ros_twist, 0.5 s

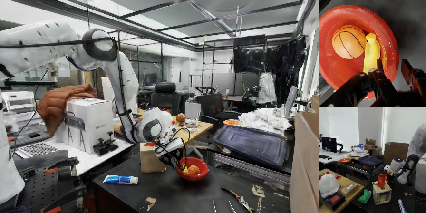R 670 0 72, 34 -20 -92, -80 46 -39, 33. Camera 173 -567 551, 56 81 -20, 82 -57 -1

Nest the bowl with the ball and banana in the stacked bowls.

twist: {linear: {x: -0.050, y: 0.011, z: 0.120}, angular: {x: 0.04, y: 0.06, z: 0.00}}
gripper: {position: 0.034}
